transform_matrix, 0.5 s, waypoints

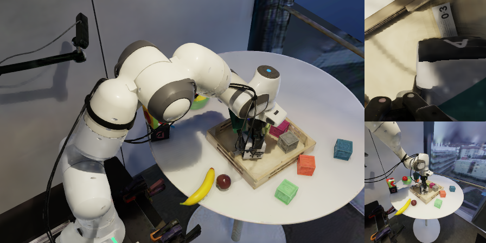R 606 -28 66, -3 2 -100, 52 86 0, 70. Camera -116 -624 1194, 38 55 -75, 82 -57 0
matrix: -0.857 0.515 -0.025 0.606 0.515 0.857 0.019 -0.028 0.031 0.003 -1.000 0.066; gripper: 0.070

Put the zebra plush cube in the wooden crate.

matrix: -0.855 0.519 -0.001 0.615 0.519 0.855 -0.004 -0.031 -0.002 -0.004 -1.000 0.058; gripper: 0.031
